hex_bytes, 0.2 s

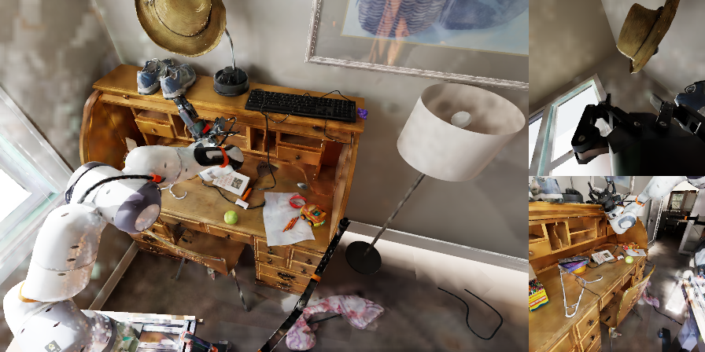R -311 488 815, -45 -84 30, -12 39 91, 84. Camera 1028, 0 75 66, 100 0 0

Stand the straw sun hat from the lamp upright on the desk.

86783E8527BF8AF872000
